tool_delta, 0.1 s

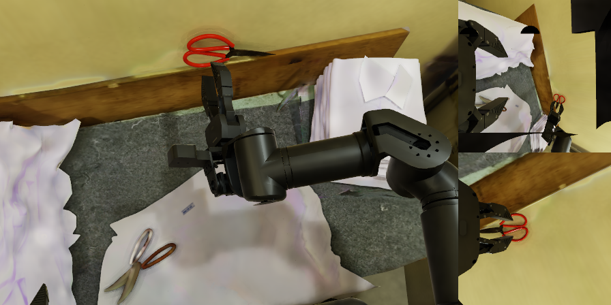R -36 770 436, -20 7 98, 40 -90 14, 46. L -381 764 20, 19 57 80, 97 0 -23, 108. Camera 1015, 0 95 31, 100 0 0

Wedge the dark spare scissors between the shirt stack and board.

R500500486500500500501
